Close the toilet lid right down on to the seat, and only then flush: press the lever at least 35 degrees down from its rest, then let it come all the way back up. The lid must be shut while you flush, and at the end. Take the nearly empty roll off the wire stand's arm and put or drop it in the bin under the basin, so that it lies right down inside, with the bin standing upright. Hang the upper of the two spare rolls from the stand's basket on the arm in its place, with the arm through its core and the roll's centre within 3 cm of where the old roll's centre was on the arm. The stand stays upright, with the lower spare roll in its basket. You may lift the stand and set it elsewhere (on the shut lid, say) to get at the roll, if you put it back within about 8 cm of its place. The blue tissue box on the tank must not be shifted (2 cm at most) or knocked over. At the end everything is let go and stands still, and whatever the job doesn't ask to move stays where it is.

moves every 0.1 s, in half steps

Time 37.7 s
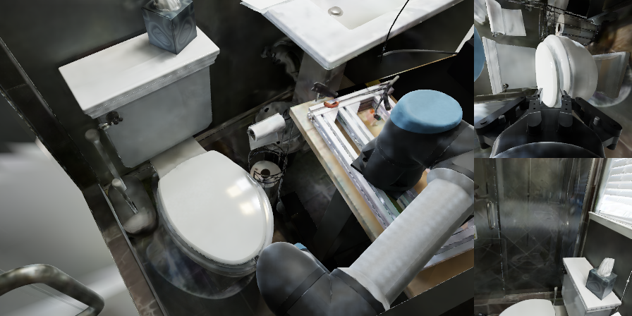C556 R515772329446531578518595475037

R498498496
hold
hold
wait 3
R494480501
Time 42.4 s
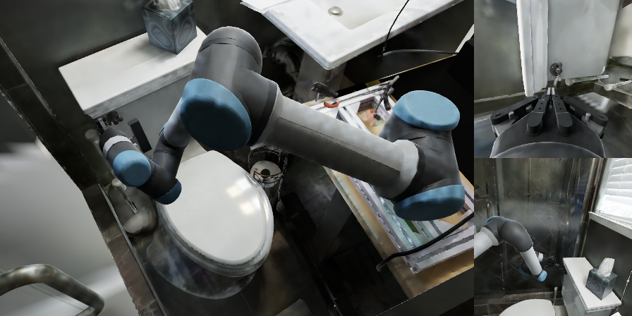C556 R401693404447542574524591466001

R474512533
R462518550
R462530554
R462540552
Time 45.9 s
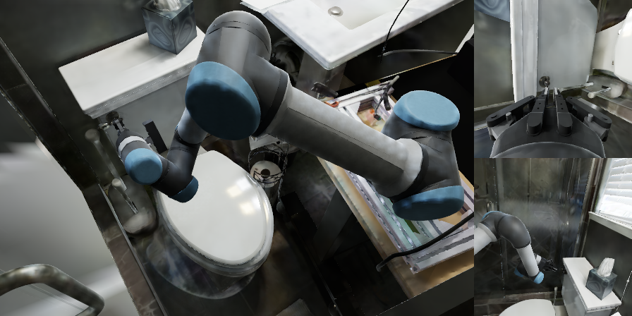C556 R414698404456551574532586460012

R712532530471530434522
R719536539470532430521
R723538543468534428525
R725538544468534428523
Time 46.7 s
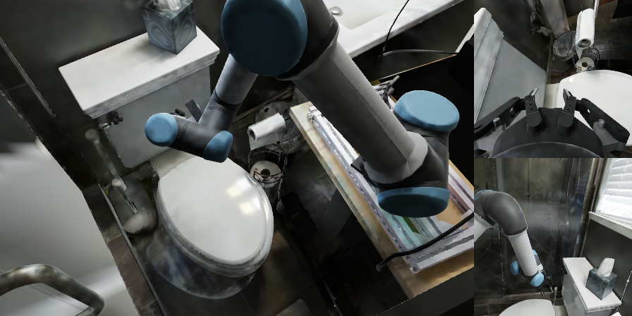C556 R467708413514579560556543430054

R715534540468534430523
R707532538469532434521
R681528533473528441518
R658524530476524449516
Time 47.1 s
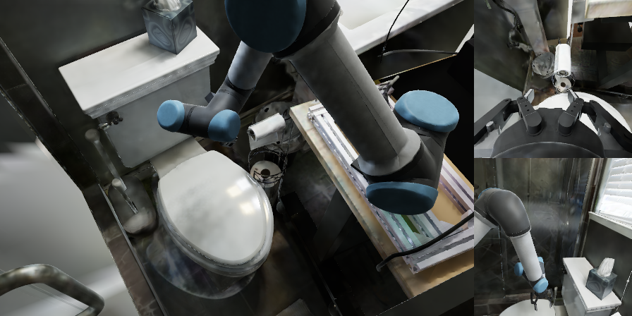C556 R495714418548576544554514417076

R618516521482518462510
R589512516485514470508
R557508511492508481500
R534504506495506489500
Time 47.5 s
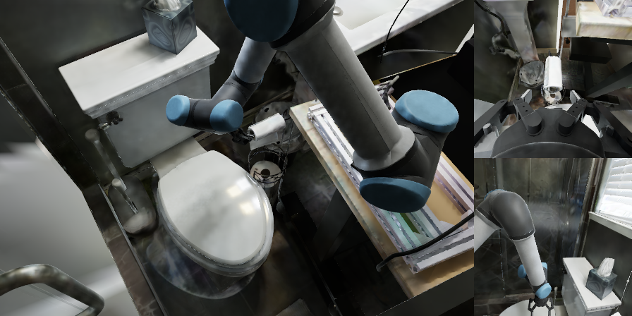C556 R506715420560572536550502413085

R518502504497504494500
R510500503
R504500502
hold
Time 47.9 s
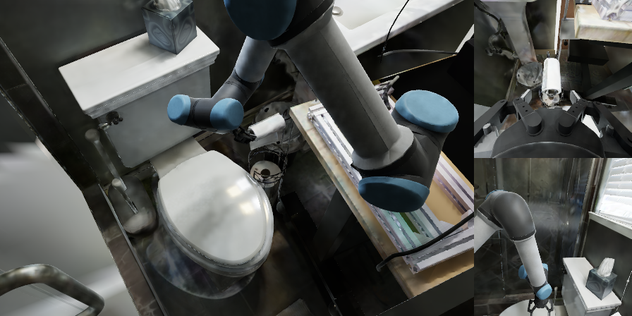C556 R508716421562571534549499413085

hold
hold
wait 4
R506506503
R511512505
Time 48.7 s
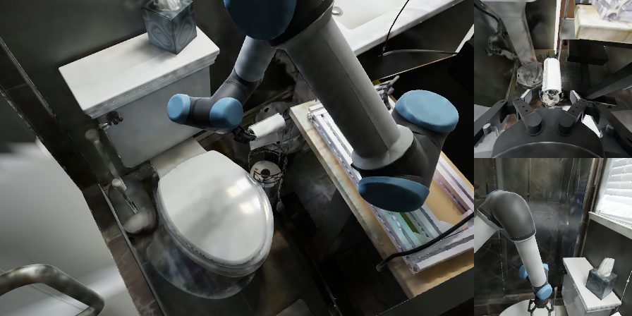C556 R508716421562571534549499413085

R525528511502498500500
R536540516
R544552521500498500494
R550558524500498500494
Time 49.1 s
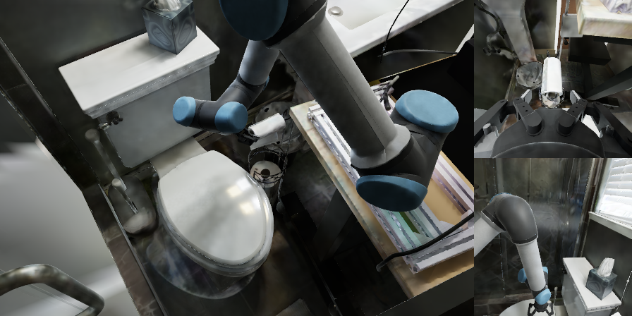C556 R512720423562571535549500413085

R546552521500498500493
R540544519
R529530513
R519518508
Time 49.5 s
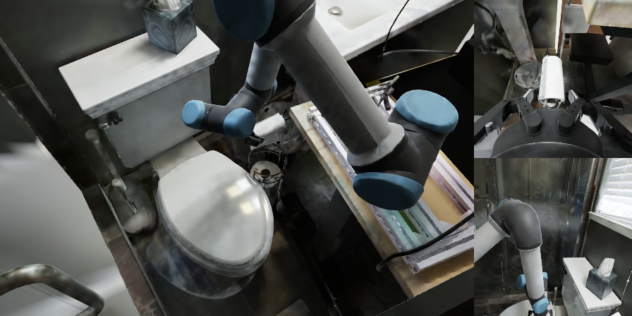C556 R516725425561571535549500413078

R512510503500498500460
R508504501500498500460
R504502498500498500460
hold
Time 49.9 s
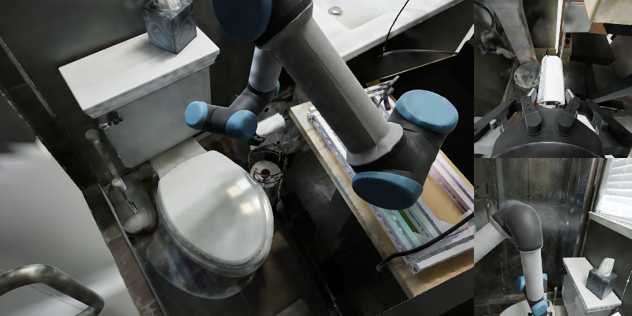C556 R517727426561571535550500413060

R500498498500500500460
R498498500500500500460
R498498500500500500460
R498498500500500500460
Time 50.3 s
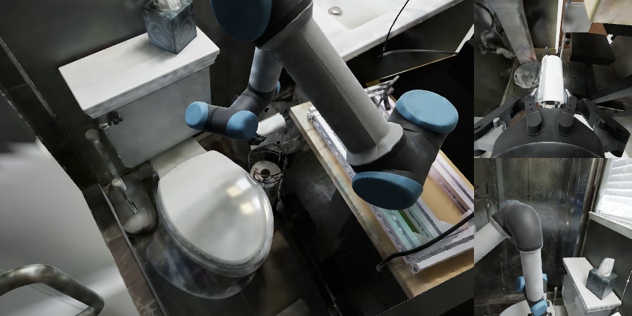C556 R518727425561571535550500414055

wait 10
R496492498
R494484497
R479478488
R464476478
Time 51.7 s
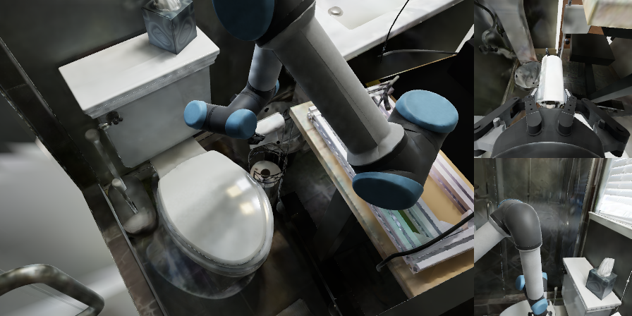C556 R516725425561571536550500414055

R440480463
R417484452
R402490443
R392492437
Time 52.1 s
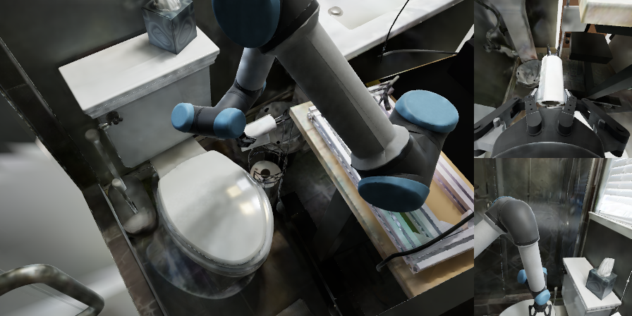C556 R507723420561571536550500414055

R389494433
R387496431
R387496431
R389496431
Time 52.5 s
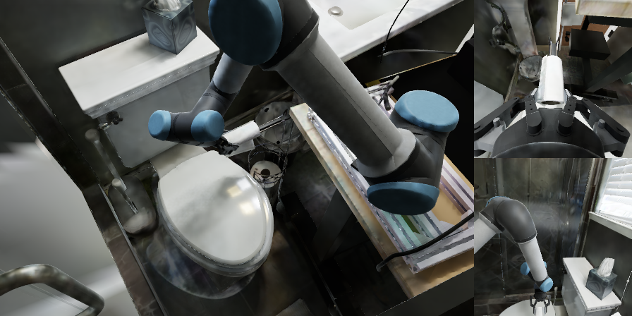C556 R493722412560571536550501414055

R390494437
R393492446
R402488493
R411486536
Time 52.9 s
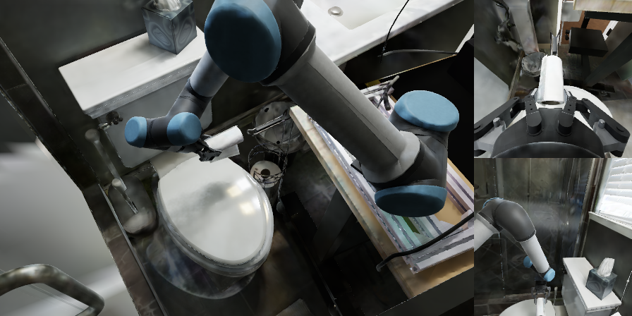C556 R480720407560571536550501414055

R427484578
R438484606500500496490
R482488623503500492490
R521492631505500489490
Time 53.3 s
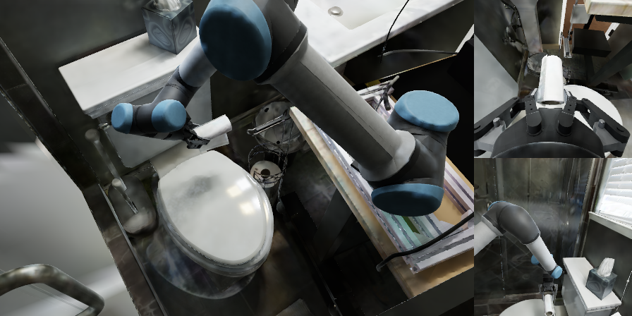C556 R472717418561571536550501414055

R575498633508498483490
R620502634510498479490
R650504634513498475490
R670506634513498473490
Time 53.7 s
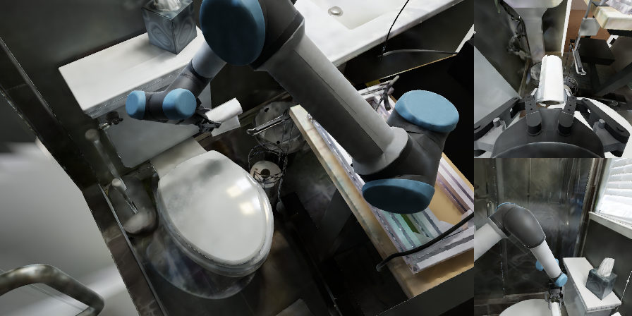C556 R483717434566564539551501414055

R678504633515498474490
R682502631515498474490
R680502631515498474490
R679504629515498474490
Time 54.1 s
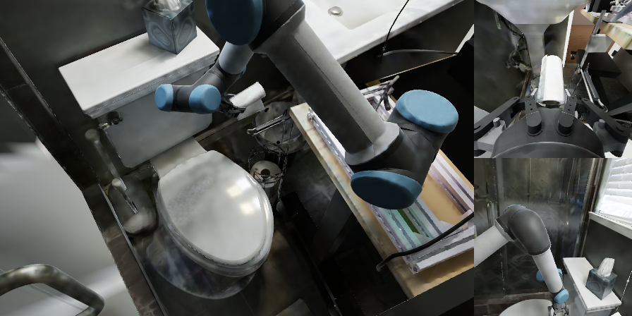C556 R503717451571555544552501414055

R667506624513498471490
R657508621513498471490
R640508615513498471490
R626508611513498473490
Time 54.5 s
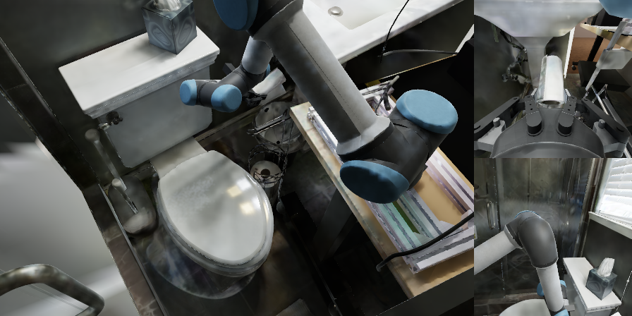C556 R522717466576544548553501415055

R613510605513498473490
R605510603513498473490
R596510597513498475490
R588510593513498475490
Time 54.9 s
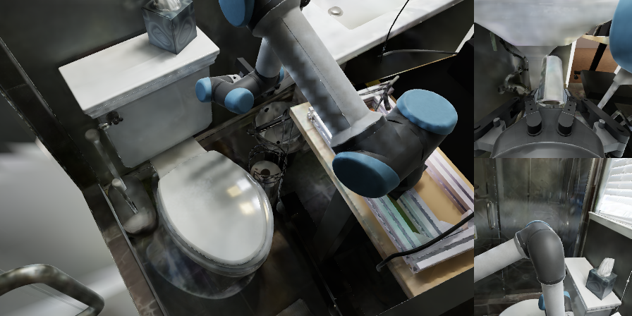C556 R533717478579534551554501416055

R572508575510498479490
R558508559508498483490
R538508537505500489490
R526508521503500492490
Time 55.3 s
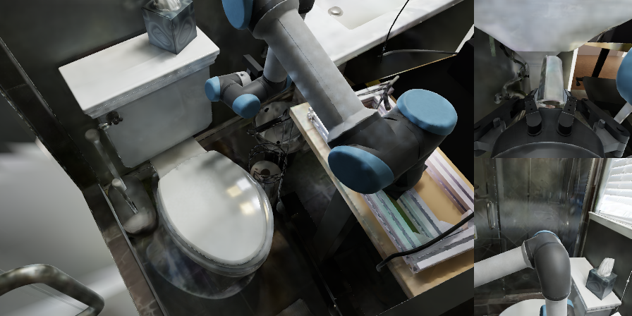C556 R541718487581525553555501416055

R515506510
R510506503
R508506499498500498521
R506506499498500498521
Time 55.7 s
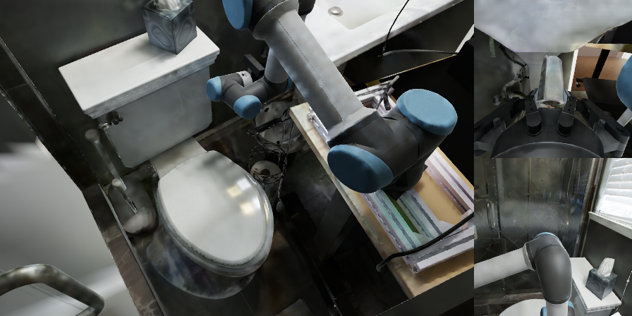C556 R542718488581524553555501416055

R504506496498500498521
R504504498498500500521
R502504498500500500518
hold
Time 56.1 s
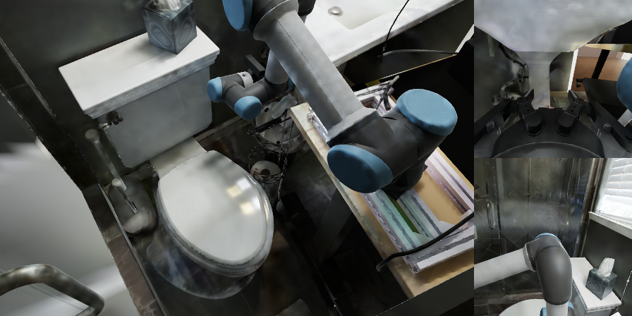C556 R542719488581524553555500416076

hold
hold
hold
hold
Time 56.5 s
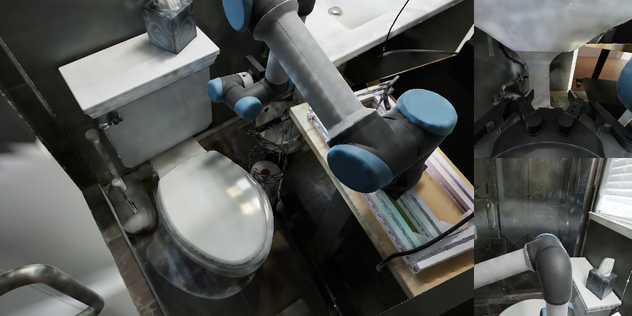C556 R542719488581524553555500416076

hold
hold
hold
hold
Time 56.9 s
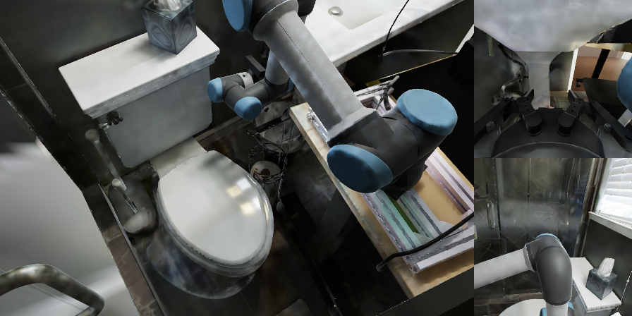C556 R542719488581524553555500416076

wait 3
R495496491
R490492485498500502500
R474484461495500506500
R461476439493502509500
R438466404490502515500
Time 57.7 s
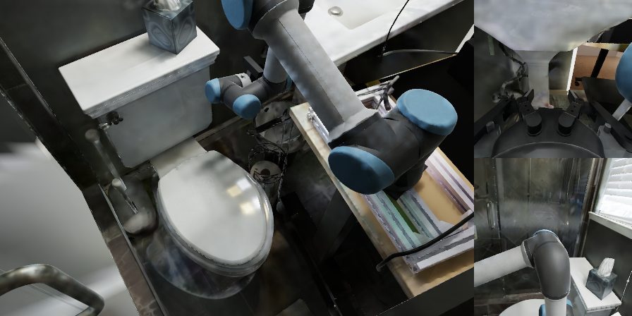C556 R540718485581526553555499416076

R421456376490504519500
R406448350487504523500
R396440331485504526500
R405446324485504528500
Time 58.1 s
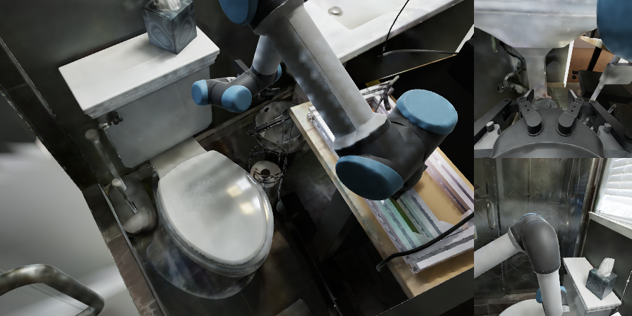C556 R529713467579537550553500415076

R414452321483506528500
R447474327482506530491
R475494334480506530491
R503514351482504530485
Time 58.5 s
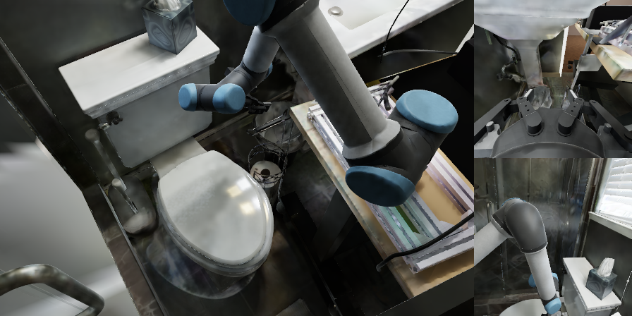C556 R521709446575549545551500414072

R523528368483504528485
R528528398487504523490
R525526422490502519491
R518516452493502511500
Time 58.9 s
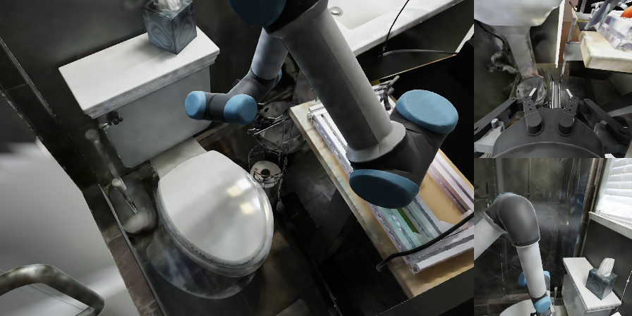C556 R524713433570559540550499413060

R509508473497500508500
R504504486
R501500494
hold
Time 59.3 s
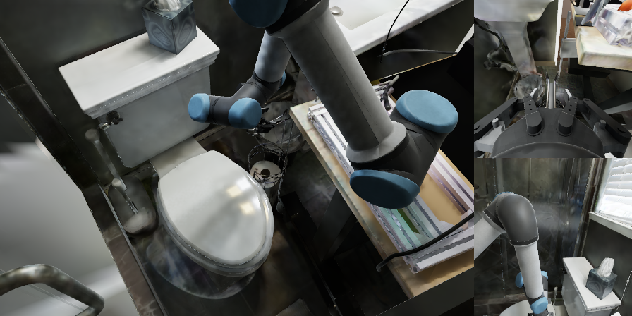C556 R525714430569561539550500413058

hold
hold
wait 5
R504506502
R509510505
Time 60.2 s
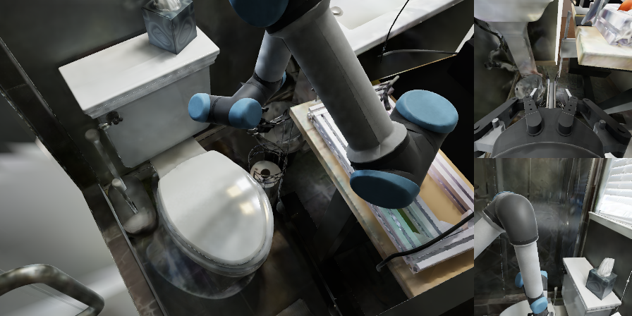C556 R525713430568562540550500414058

R519522510
R528532515
R536540518
R542546521
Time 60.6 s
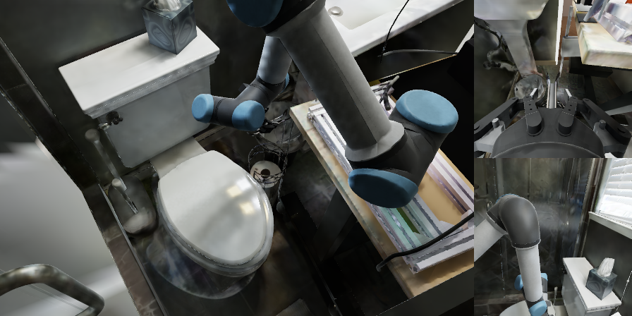C556 R528716432568562540550501414058

R544550521498502498495
R546550521498502498495
R540544519498502498494
R535538514
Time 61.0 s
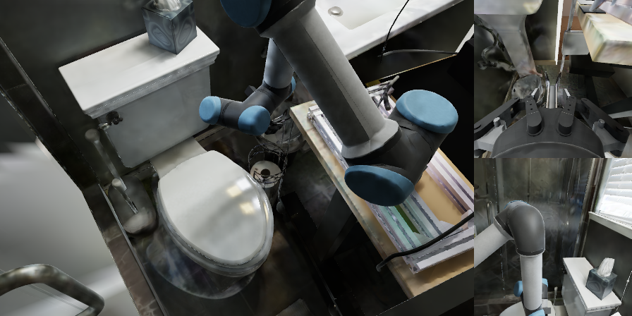C556 R532721434568562539550500413054

R525528509
R518518504
R512512501
R510508501
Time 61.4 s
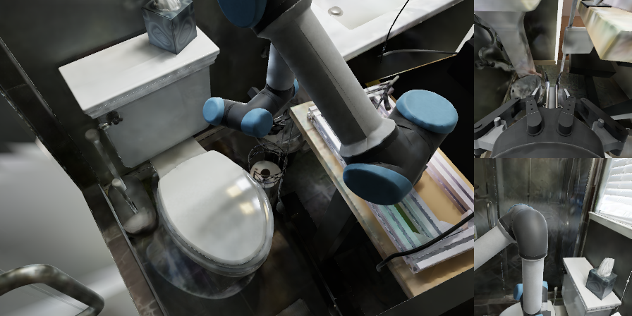C556 R534724435568562539550500413052

R508506499500500500460
R506506499500500500460
R506504499500500500460
R504504498
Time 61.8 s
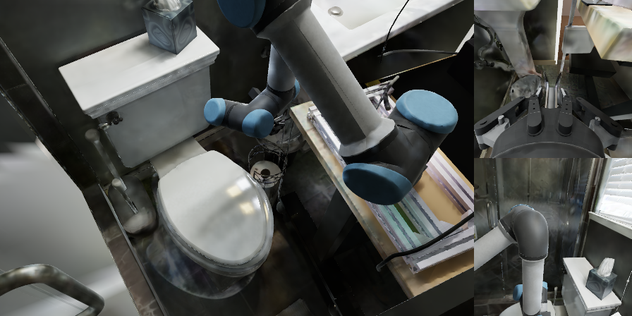C556 R535724435568562539550500413039

R502502500500500500461
R500500500500500500476
R500500500500500500476
R498500500500500500476
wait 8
R498492502
R498482504
R497464510
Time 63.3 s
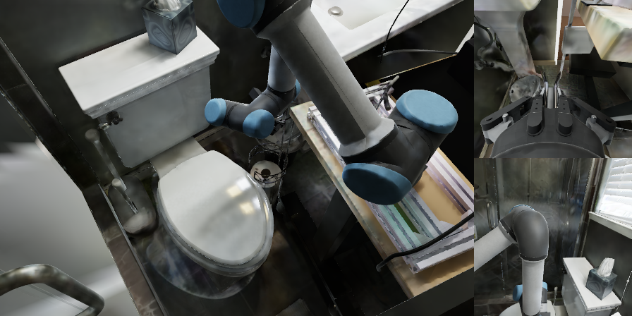C556 R535724435568561539550500413024

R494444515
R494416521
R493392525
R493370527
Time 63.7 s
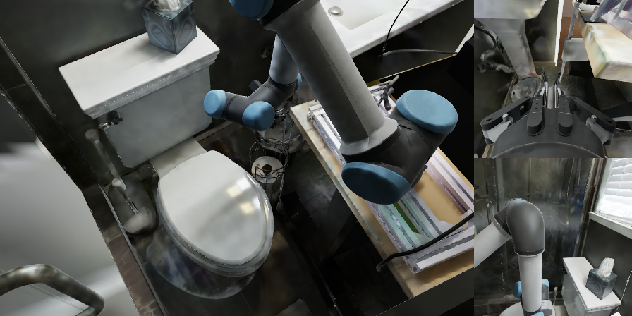C556 R535716437569562539550499413024

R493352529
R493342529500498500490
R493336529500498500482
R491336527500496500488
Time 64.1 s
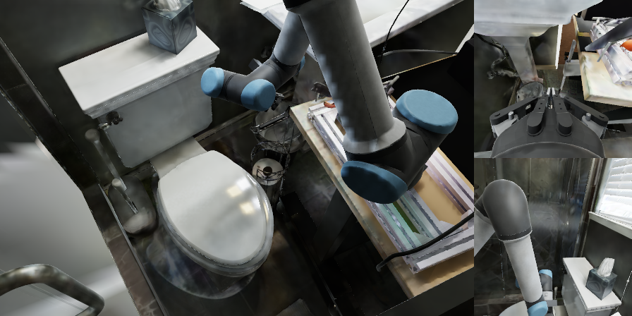C556 R534698441569561539550499413002

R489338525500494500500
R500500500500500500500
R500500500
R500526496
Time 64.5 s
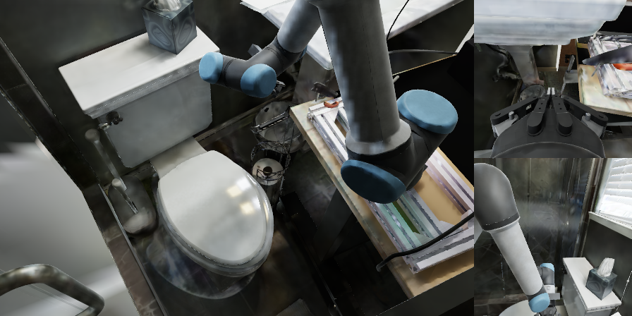C556 R534690442568561540551499414001

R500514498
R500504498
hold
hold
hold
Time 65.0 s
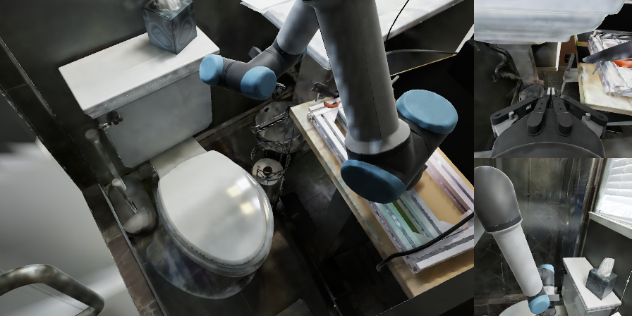C556 R534692442569561539550499414001

R494506495500500500514
R493514493
R486536484500500500519
R481556476500500500519
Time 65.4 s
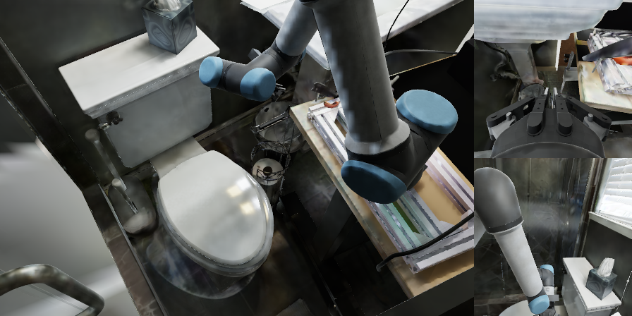C556 R534693441569561539550499413013

R473576469500500502526
R470590462502500502523
R468594460502500502534
R466596460502500502532
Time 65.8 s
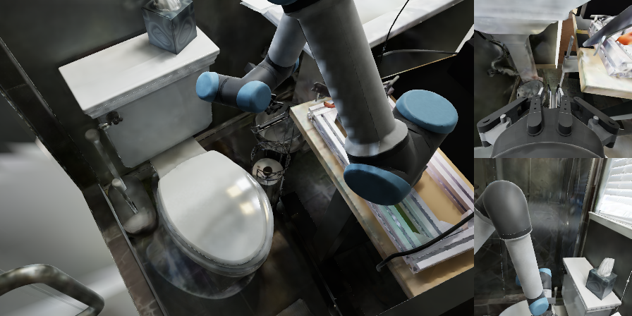C556 R531703437569562539550499413035

R472580467502500500526
R477566473500500500521
R484544482500500500509
R489526489500500500506
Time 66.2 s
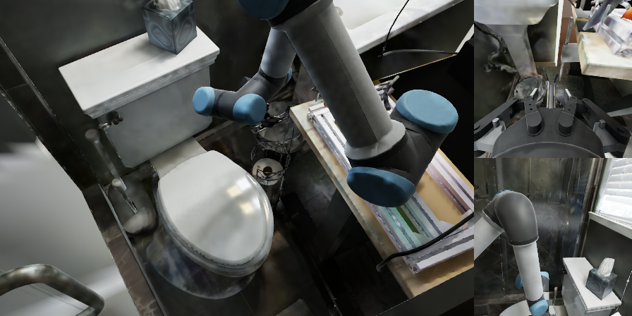C556 R528712433569561539550500413057

R493514495
R494506497
R494504499
R496502500
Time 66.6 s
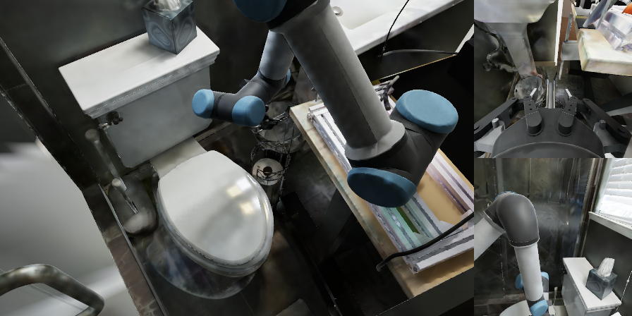C556 R528713432569561539550500413058

R496500500
hold
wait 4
R506504505
R509510507
